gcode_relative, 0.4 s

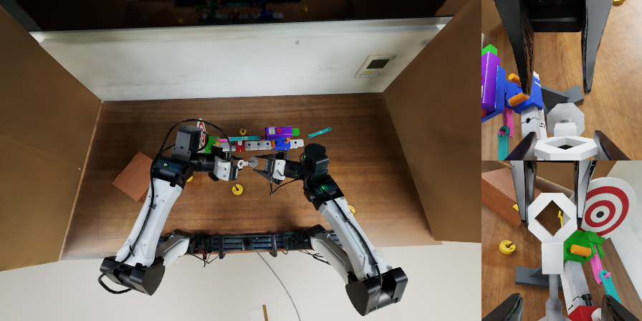R 257 -38 292, 32 92 -23, 87 -18 47, 44. L 251 28 313, 10 -87 -48, -86 16 -49, 32. Camera 40 22 909, 35 0 -94, -3 -100 -1

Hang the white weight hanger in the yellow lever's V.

T1 G91 G1 X-0.3 Y-0.2 Z0.3 A0.2 B0.2 C0.1 S45.3
T2 G91 G1 X-1.4 Y69.7 Z-8.7 A1.6 B8.5 C9.2 S19.4
